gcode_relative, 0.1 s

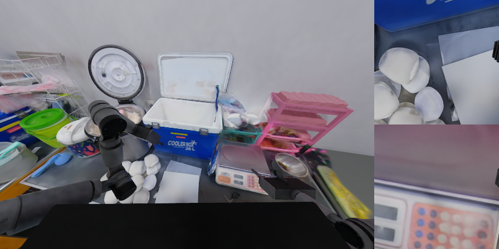R 407 -409 193, 81 -2 -59, -3 -100 0, 92. L 512 171 320, 41 -20 -89, -43 -90 0, 88. Base. Camera 139 -2 746, 77 -1 -64, -1 -100 0

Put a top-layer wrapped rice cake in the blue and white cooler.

T2 G91 G1 X-10.7 Y15.4 Z-20.8 A1.1 B1.9 C-0.7 S86.8
